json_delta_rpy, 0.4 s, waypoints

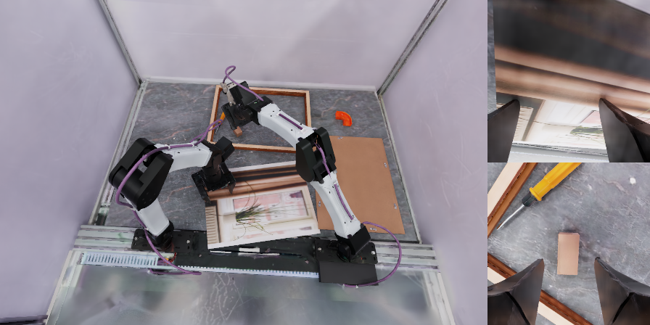R 478 89 71, 53 37 -76, 58 -81 1, 52. L 179 134 14, -5 -2 -100, 51 -86 0, 80. Camera -166 33 910, 48 2 -88, 6 -100 1

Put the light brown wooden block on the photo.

{"right": {"position": {"x": 1.7, "y": -0.5, "z": 2.2}, "rotation": {"roll": 0.0, "pitch": -0.4, "yaw": 0.0}}, "left": {"position": {"x": 29.6, "y": 8.4, "z": 0.9}, "rotation": {"roll": 1.6, "pitch": -2.1, "yaw": -4.5}}}
